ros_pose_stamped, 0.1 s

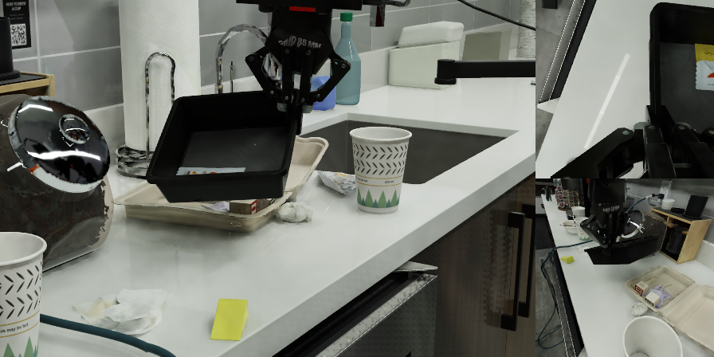R 476 410 160, -3 5 -100, -5 100 6, 8. Camera -592 232 366, 95 19 -25, 19 -98 0
pose: {position: {x: 0.4760, y: 0.4103, z: 0.1596}, orientation: {x: 0.028, y: -0.999, z: -0.027, w: 0.017}}
gripper: {position: 0.0078}

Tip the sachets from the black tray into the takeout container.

pose: {position: {x: 0.5055, y: 0.4211, z: 0.1785}, orientation: {x: 0.025, y: -0.998, z: 0.001, w: -0.064}}
gripper: {position: 0.0001}
